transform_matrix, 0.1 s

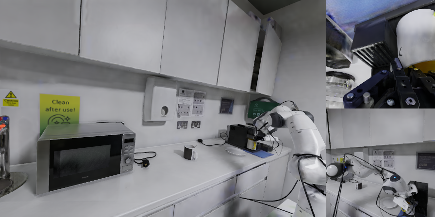R 557 -612 116, 54 -26 -80, 38 92 -4, 9. Camera -132 960 489, 86 -50 -9, -49 -87 10
matrix: -0.747 0.384 0.544 0.557 0.284 0.923 -0.261 -0.612 -0.602 -0.040 -0.798 0.116; gripper: 0.009

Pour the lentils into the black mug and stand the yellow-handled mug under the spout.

matrix: -0.748 0.381 0.544 0.566 0.296 0.925 -0.240 -0.616 -0.594 -0.018 -0.804 0.109; gripper: 0.000
